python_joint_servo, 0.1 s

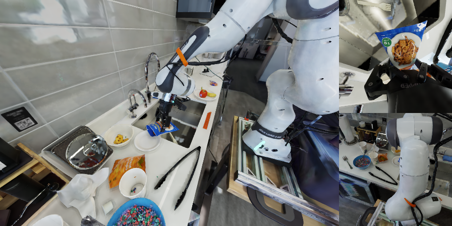R joints 32 23 -13 -128 60 148 -87, 519 216 60, 4 40 -91, -81 55 21, 83. Camera 272 607 524, 34 -72 -61, -88 -47 5
arm.servo_j([0.556, 0.401, -0.233, -2.232, 1.039, 2.588, -1.520])
arm.gripper.move(0.083)

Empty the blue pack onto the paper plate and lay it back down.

arm.servo_j([0.563, 0.396, -0.236, -2.244, 1.039, 2.595, -1.520])
